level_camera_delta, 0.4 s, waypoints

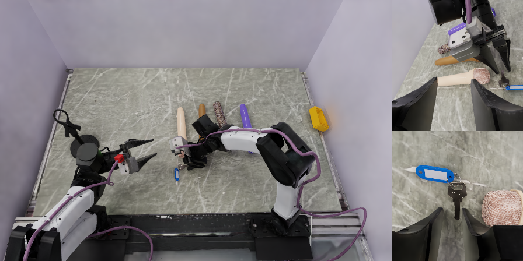R -8 937 409, -68 71 -17, -23 1 97, 25. L -126 779 398, 94 1 34, 28 56 -78, 43. Camera 964, 2 86 51, 100 -3 0

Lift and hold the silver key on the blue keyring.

R496501503501502500499 L500500500500499500499
